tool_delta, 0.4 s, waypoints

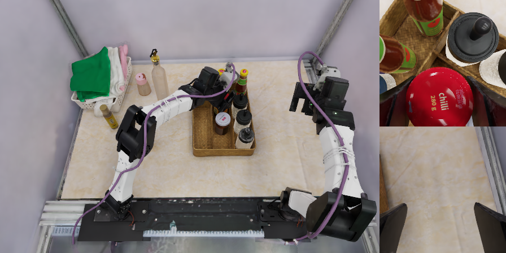R 394 726 500, 17 59 79, 98 0 -21, 87. L 116 838 609, 68 59 44, 54 0 -84, 66. Camera 952, -3 87 50, 100 4 0

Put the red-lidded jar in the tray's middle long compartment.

R500500500500500500501 L498500502500500500514
